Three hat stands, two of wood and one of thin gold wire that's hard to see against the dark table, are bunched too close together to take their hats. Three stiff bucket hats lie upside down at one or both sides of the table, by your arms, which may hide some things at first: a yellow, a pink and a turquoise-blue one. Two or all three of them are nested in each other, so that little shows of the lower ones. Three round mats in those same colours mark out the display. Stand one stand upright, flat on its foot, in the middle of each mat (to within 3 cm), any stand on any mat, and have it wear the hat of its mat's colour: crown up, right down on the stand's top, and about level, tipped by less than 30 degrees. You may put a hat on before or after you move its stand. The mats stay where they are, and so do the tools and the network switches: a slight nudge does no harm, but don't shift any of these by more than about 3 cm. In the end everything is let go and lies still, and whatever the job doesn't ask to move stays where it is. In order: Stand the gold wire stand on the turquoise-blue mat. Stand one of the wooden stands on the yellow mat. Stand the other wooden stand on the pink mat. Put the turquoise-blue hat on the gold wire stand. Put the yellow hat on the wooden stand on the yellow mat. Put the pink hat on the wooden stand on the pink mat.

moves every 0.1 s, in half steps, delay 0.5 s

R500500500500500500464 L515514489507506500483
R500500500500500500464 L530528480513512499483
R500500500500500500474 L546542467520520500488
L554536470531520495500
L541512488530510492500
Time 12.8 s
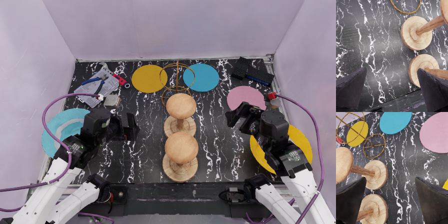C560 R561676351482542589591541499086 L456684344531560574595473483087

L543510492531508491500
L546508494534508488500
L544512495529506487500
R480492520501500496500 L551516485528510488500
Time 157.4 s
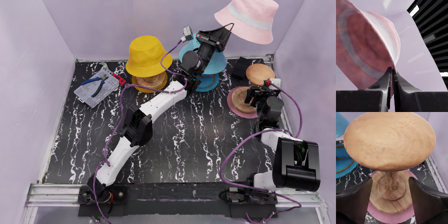C560 R595698395509515598600501491064 L550628415546448572463415462000

R500512438462502505500
R499490433468502504500 L518506486500502500500
R499490430468502504500 L534512473499506502500
R497502429466502505500 L544514467499506502500
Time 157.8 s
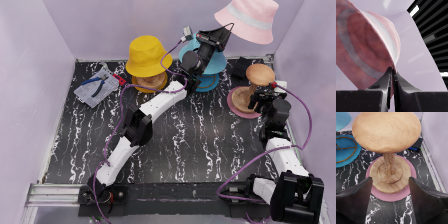C560 R595694384511525596599502489064 L550628415546448572463415462000

R497496423468502504500 L555520458500508503500
R493492421466502505500 L566526449500510503500
R493490418466502505500 L569532449499510504500
R492486415468502504500 L573544451498510506500
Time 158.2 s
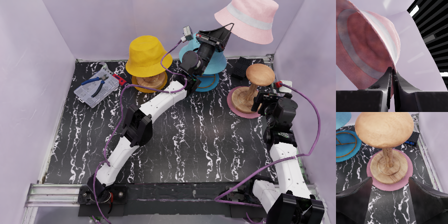C560 R595687376512531594599502487064 L550628415546448572463415462000

R492488413468502504500 L577558455499510509500
R490500421466502505500 L571562463497508510500
R492518443469500505500 L575570461497508510500
R493536463470498503500 L582576456496508512500
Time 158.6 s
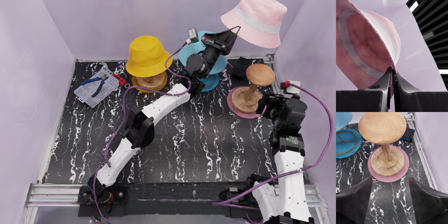C560 R595678368514534593599503484064 L555626408549447569461416463000

R495552476470498503500 L573590474497506510500
R496546482474496501500 L563600491497504510500
R498538486479496502500 L551608512496500509500
R497534488480496500500 L544614522496498509500
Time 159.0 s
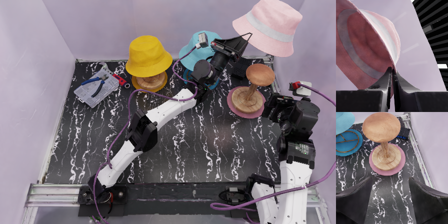C560 R595667357516535592598503482064 L563626399553446565458416465000

R498530489483498500500 L535608523497498508500
R496520492487498501500 L532602521498498506500
R498510493494500501500 L525582516501498506500
L522576514
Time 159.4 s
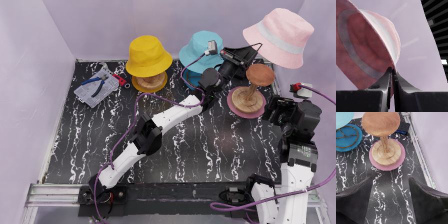C560 R594669355516540590598503482064 L571631392557447563457416467000

L519572511
R502496501 L519572511
R502494501 L519570511498498506500
R502494501 L521572513498498506500
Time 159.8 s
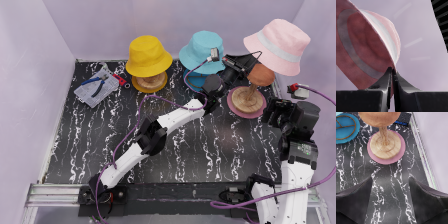C560 R594673354515547587598502482064 L575642394558449563459414468000

R500494500 L521570513497498508500
R499494502 L519570511498498506500
R499496502 L521572513497498508500
L519572511498498506500
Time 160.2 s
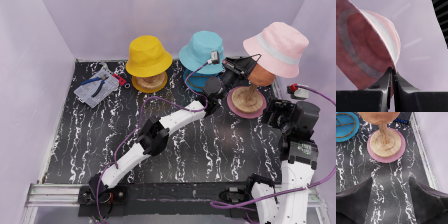C560 R594673353515548587598502482064 L575646395557447563458415467000

L519570511497498508500
L517564510497498508500
L516558509497498508500
L516556509497498508500
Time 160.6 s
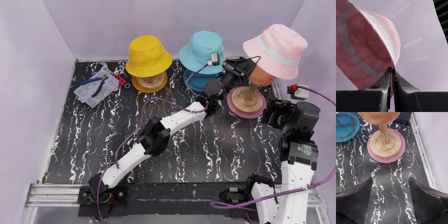C560 R594673353515547587598502482064 L576648395557447563458415467000

L516556509497498508500
L516556509497498508500
L516554509497498508500
L514542508497498508500
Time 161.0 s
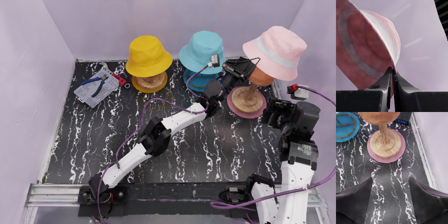C560 R594673353515547587598502482064 L577650396557447563458415467000

L508520503
hold
L498484496
L497484498
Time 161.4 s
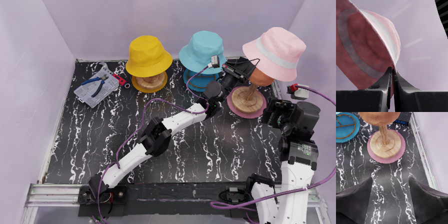C560 R594673353515547587598502482064 L577653396557448563459415467000

L497484498
L497484498
L497484498
L497486498
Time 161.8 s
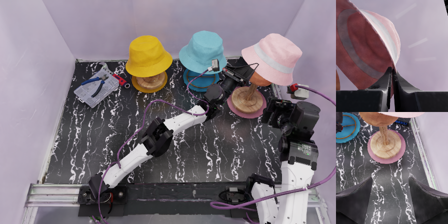C560 R594673354514546587598502483064 L578659397558451565462413468000

L497486498
L498486496
L497486498
L498500499
L498512499
L500528500
L502542501
L502558501
L506576502
L509594504
L510608507
L510620507496502505500
L510632507494502508500
L508634503493502510500
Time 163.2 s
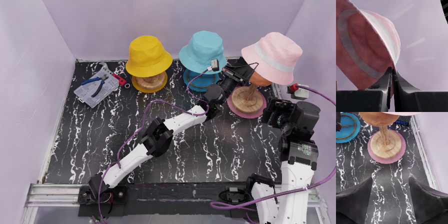C560 R594673354514546587598503482064 L578658397557448564460415467000

L504630501494502508500
L498610496495502506500
L489586492
L485576489
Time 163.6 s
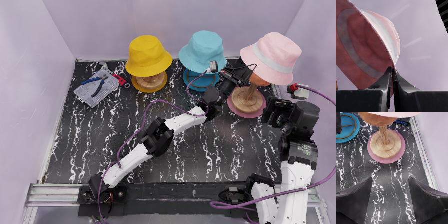C560 R594673354515546587598503482064 L577661396556446563458416465000

L481562489
L476538485
L472520484504502495500
L469500482506502492500
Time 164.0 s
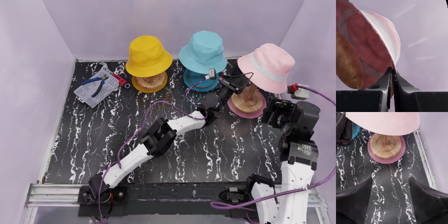C560 R594673354515546587598503482064 L577673396558450564461414467000

L469482482507502490500
L467476484508502489500
L472476487507502490500
L474486488506502492500
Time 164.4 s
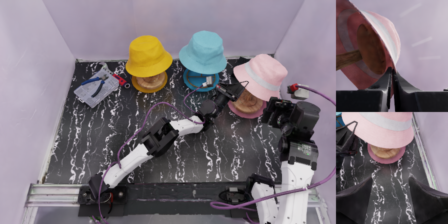C560 R594673354515546587598503482064 L576686396560454566465411470000

L475494490504502495500
L474500488
L477496491
L480490493505502494500
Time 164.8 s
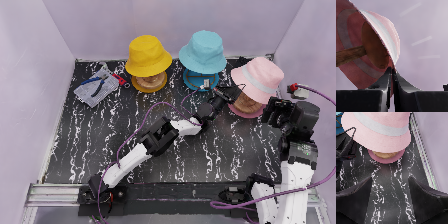C560 R594673354515546587598503482064 L574687394559453566464412470000

L484488495505502494500
L485492497504502495500
L485492497
L487494498
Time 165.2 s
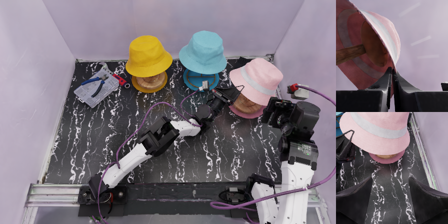C560 R594673354515546587598503482064 L572688393559453565464412469001

L488494499
L492492497
L496490495
L499494494
